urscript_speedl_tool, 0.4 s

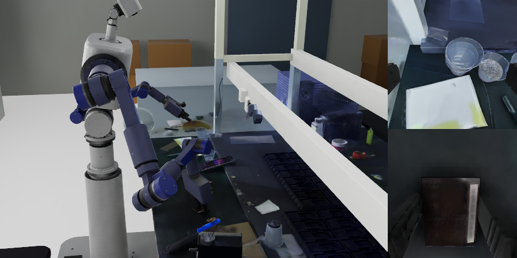R 33 881 1510, 21 97 11, 49 0 -87, 40. L -33 739 2205, 78 62 9, 13 -2 -99, 82. Camera 869, 0 34 94, 100 0 0

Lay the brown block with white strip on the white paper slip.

speedl(in_tool([0.004, 0.001, -0.019, -0.01, 0.01, 0.00]), a=5) # right
rq_move(149) # right
speedl(in_tool([0.000, 0.000, 0.000, 0.00, 0.00, 0.00]), a=5) # left
rq_move(3) # left
